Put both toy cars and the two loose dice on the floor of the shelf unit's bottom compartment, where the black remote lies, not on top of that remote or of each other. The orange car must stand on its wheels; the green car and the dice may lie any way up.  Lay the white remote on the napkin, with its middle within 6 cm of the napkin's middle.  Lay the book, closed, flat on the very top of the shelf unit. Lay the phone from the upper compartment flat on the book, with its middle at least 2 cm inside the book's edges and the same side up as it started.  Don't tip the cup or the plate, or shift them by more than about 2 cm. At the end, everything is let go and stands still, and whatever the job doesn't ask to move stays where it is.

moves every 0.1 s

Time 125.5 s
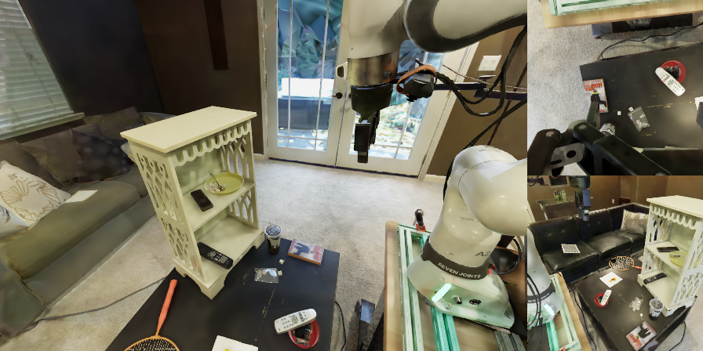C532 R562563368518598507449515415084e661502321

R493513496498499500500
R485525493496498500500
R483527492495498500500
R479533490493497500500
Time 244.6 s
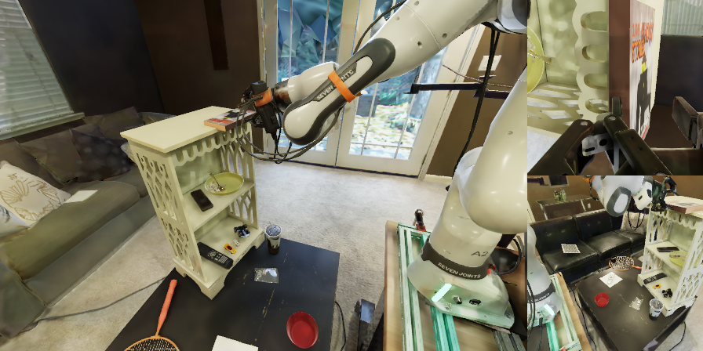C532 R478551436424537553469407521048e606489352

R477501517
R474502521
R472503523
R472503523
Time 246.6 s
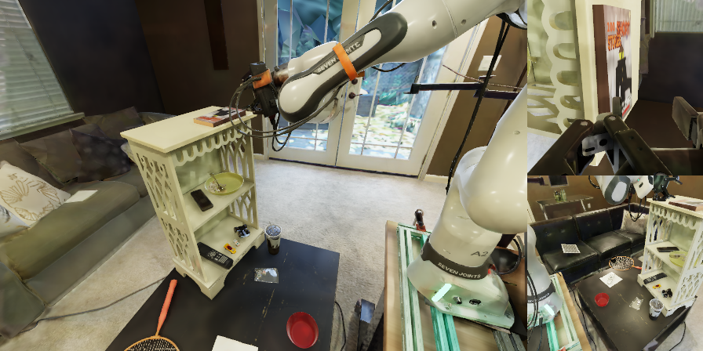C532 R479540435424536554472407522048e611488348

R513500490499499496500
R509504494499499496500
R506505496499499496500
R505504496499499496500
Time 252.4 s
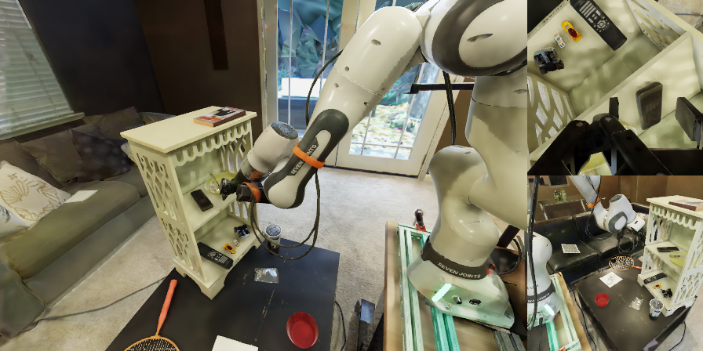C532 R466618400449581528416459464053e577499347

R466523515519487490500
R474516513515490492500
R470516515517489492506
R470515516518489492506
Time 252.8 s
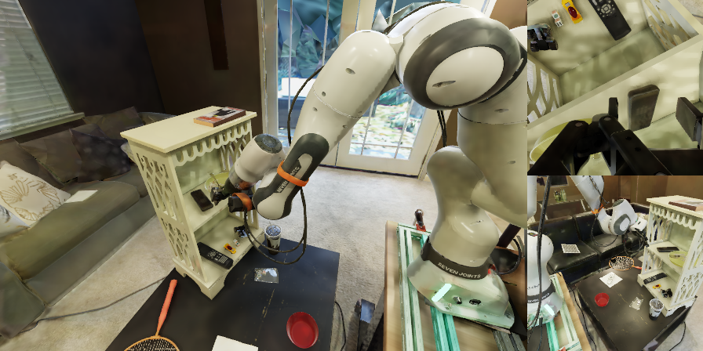C532 R457624404450579536419473448057e565508341

R475511515516491492506
R476510514515492493500
R478508513514492493500
R480506513513493494500
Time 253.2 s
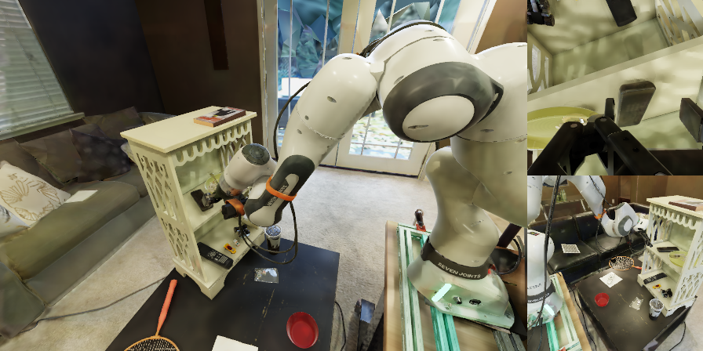C532 R450627407451576543422484439060e558515336

R483505513512494494500
R487504512510495494500
R490503510509496495506
R492502508508496495506
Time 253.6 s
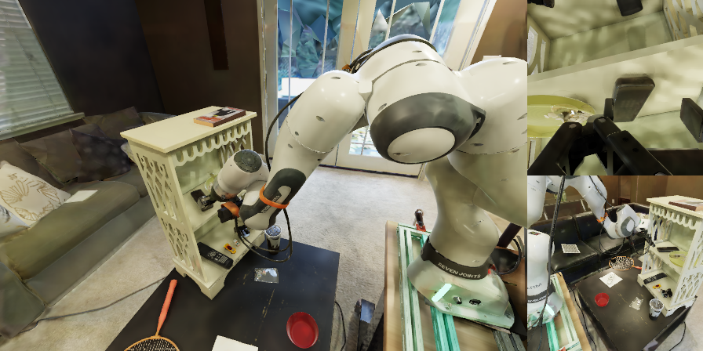C532 R445628409451574546424491435061e554521334

R493501508507496495500
R493501507507496495500
R494500507507497496500
R497499506505498496500
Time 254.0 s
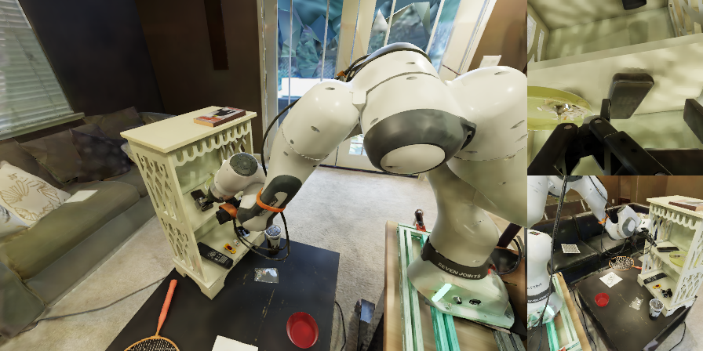C532 R443629410451572549426496432066e552524333

R499499504504499497500
R501499503503499497500
R503498503502499497500
R504498503502499497500
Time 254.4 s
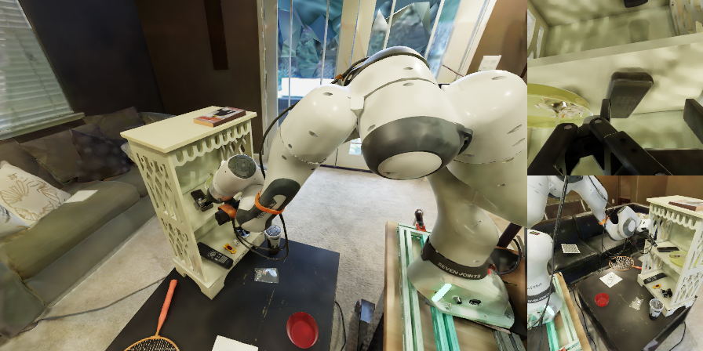C532 R442630411451572550427497432066e551525332

R504497503502500497500
R504497502
R502498500
hold
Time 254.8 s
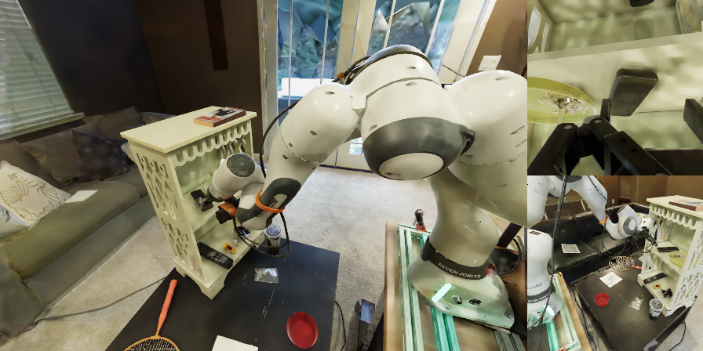C532 R442629412453572551427501431066e551525331

hold
hold
hold
hold
R497507508
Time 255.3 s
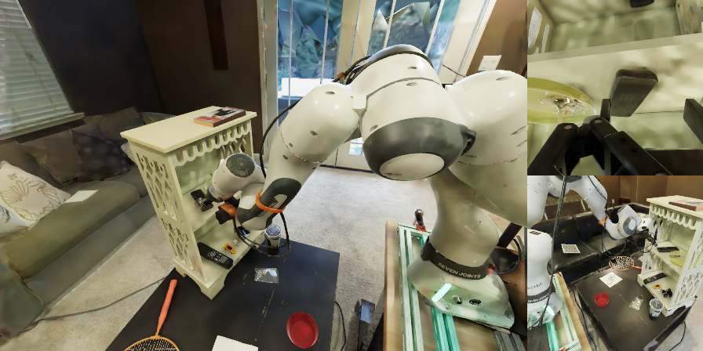C532 R442629412453572551427501432066e551525331

R493514516499502501500
R487520524
R481526528
R474530529
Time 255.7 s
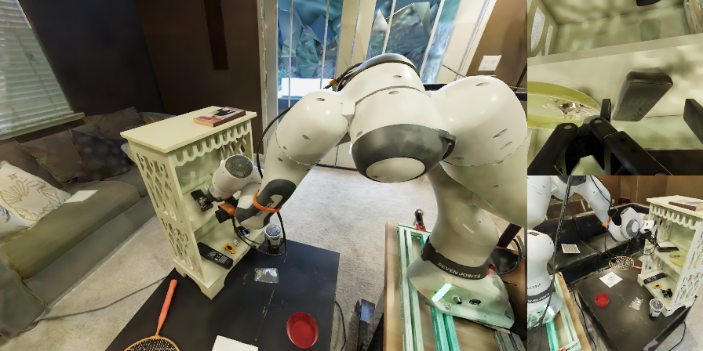C532 R441633417454572552426501433066e549529335

R470530527500501501500
R472525521
R473522516
R475520513
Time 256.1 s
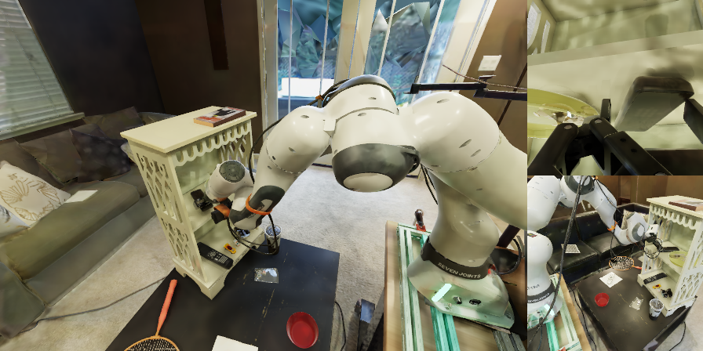C532 R435639424455572553425501434066e544537340

R478518511
R485517508
R489512506
R492507503
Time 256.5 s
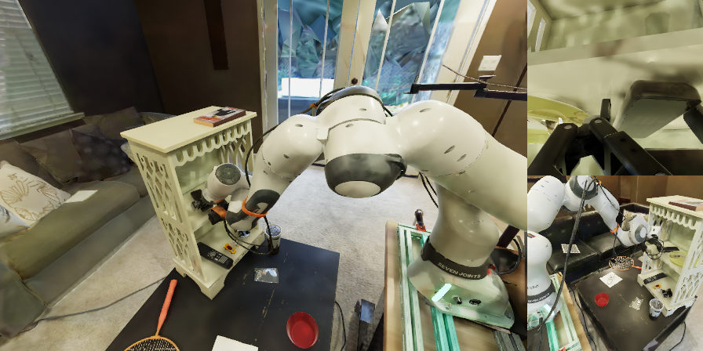C532 R432642426455572553425502434066e542541343

R493504501
R494504500
R495504500
R497504501498500501460
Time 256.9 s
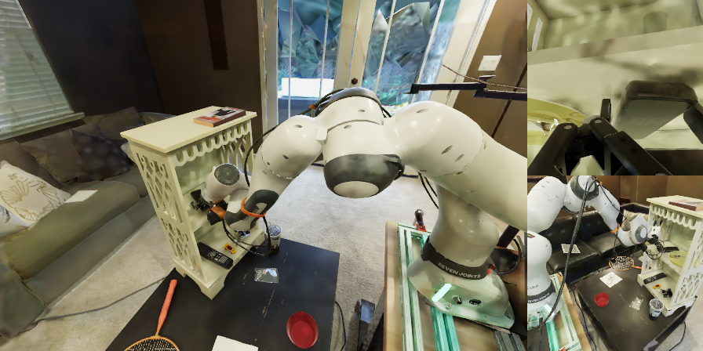C532 R431643426454572552425501434065e542542343

R498503501499500501460
R499501501499500500460
R499500500500499500460
R500500499500499500460
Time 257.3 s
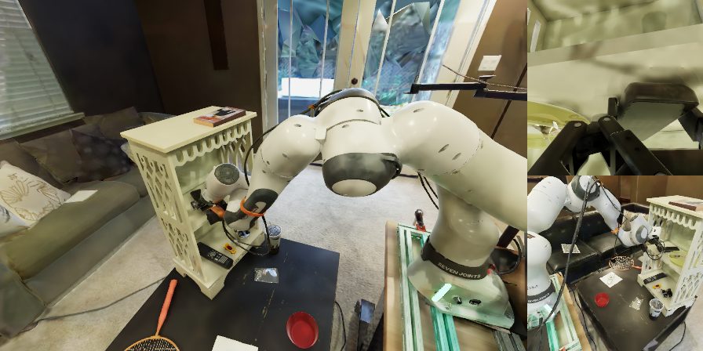C532 R430643427454572552425500434055e542542345

R500500499500499500460
hold
hold
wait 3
R501499499
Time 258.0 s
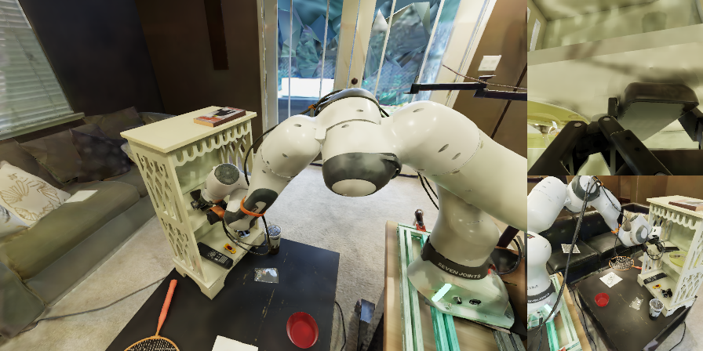C532 R430643427454572552425500433055e542542345

R501493499
R501487499
R501483499
R501478499
R502479500
